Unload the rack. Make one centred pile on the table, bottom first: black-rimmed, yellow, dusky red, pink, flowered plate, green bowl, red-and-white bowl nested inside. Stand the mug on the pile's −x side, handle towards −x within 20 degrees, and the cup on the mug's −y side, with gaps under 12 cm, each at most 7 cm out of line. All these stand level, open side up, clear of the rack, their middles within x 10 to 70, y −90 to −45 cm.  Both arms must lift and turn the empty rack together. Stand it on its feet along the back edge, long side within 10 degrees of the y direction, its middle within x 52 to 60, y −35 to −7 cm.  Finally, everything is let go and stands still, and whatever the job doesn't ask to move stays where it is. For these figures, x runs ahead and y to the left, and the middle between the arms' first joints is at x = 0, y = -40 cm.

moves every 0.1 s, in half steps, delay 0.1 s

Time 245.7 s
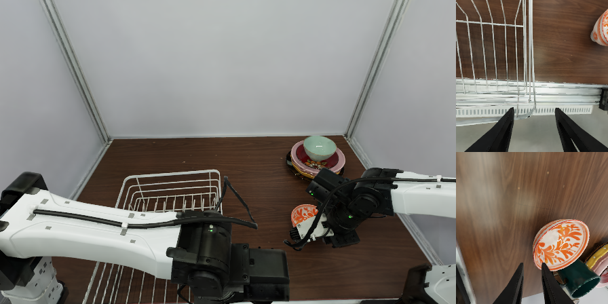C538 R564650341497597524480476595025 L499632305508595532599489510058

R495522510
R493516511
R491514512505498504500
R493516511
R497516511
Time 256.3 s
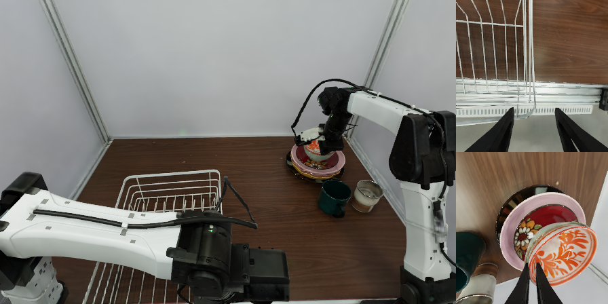C538 R584637416503597524509476597010 L499632305508595532599489510058

R487454494499500503500
R478444490500498504500
R449452486500494512520
R423468481498490515520
R427488481495490515514
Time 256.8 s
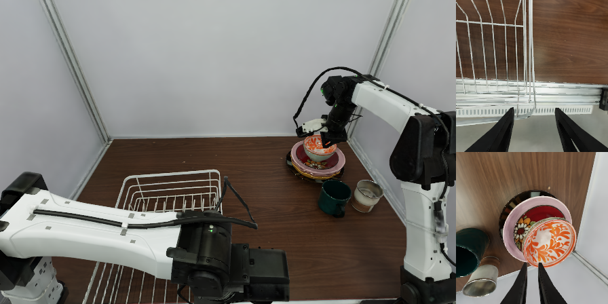C538 R582627415500597526508474596028 L499632305508595532599489510058

R413500488497490518500
R410508494500490519500
R398512499501490521500
R419512505503494517500
R409512509504492518500
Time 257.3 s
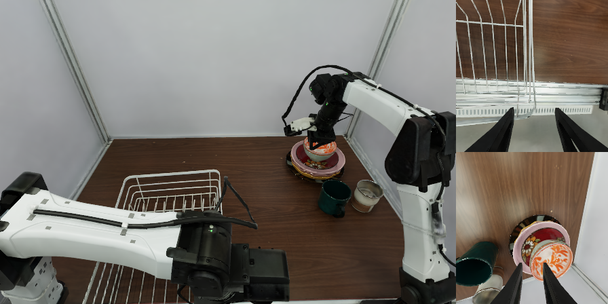C538 R567626412489596525502475597029 L499632305508595532599489510058

R405514513506492517500
R394516515507490519500
R408518518508492516500
R401522518506492517500
R399524519507492519500
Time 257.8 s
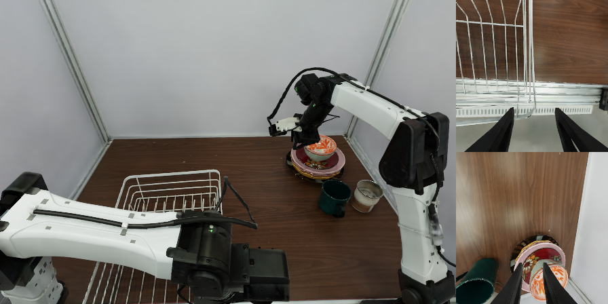C538 R553624411479594528497471596029 L499632305508595532599489510058

R389528518507490519500
R404534519505492516500
R399538515503492517500
R396540514503492517500
R386540513504490518500
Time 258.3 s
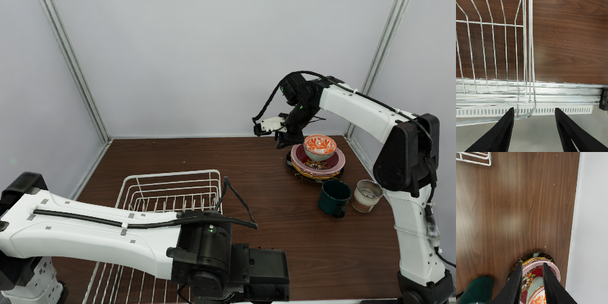C538 R539623411470590531494466594029 L499632305508595532599489510058

R401540514505492516500
R396538510505492516500
R393536509506492517500
R385538507504490518500
R401542507503492517500
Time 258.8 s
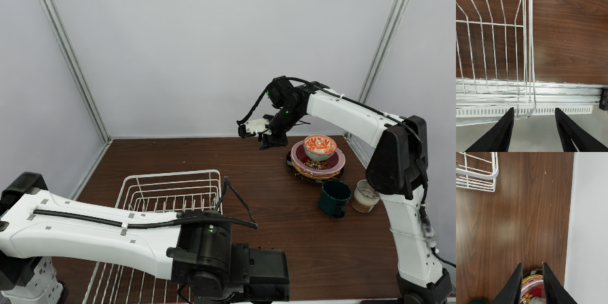C538 R523623409461586533491461591029 L499632305508595532599489510058

R397540504503492517500
R397536500504492518500
R385538495505490520500
R400544498501490518500
R396546491501490518500
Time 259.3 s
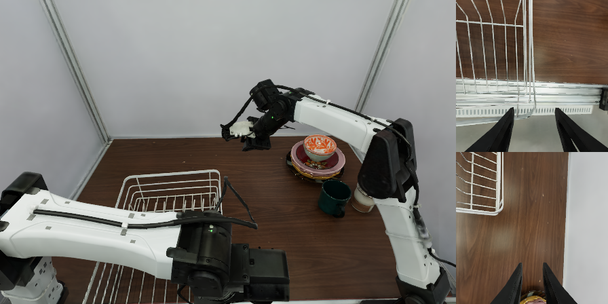C538 R508622406451580534488455589029 L499632305508595532599489510058

R396546491501490518500
R387544487503490520500
R403546491500492516500
R398544483501490518500
R395540482503490520500
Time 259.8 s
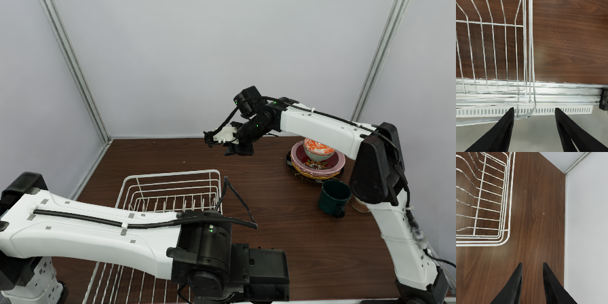C538 R494624402443576532486452587029 L499632305508595532599489510058

R386532478506490525500
R402538482503492520500
R399546477501490521500
R400552474501490521500
R391554468503490524500
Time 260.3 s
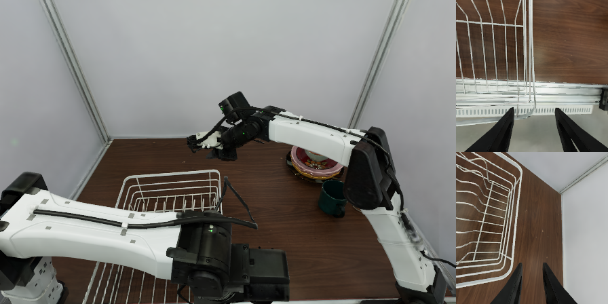C538 R480621397433567532486446583029 L499632305508595532599489510058

R407556475500492519500
R405560471501490521500
R410562475501492521500
R412560479502492522500
R424562483501494521500
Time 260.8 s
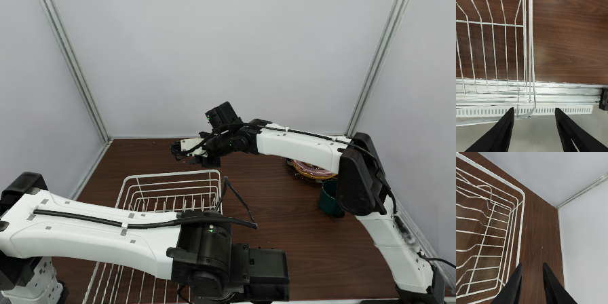C538 R467622391424557531488441580029 L499632305508595532599489510058

R430564484499494517500
R439566488499496514500
R444566492498496513500
R450564495497496511500
R454564493499496510500
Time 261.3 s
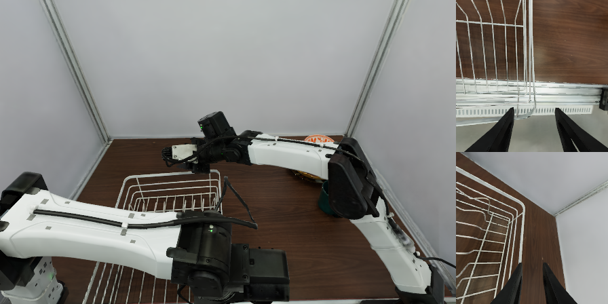C538 R459624390419550530491439579029 L499632305508595532599489510058

R461560493498496508500
R462556495498498508500
R463558497497498507500
R465564500496498505500
R468566498
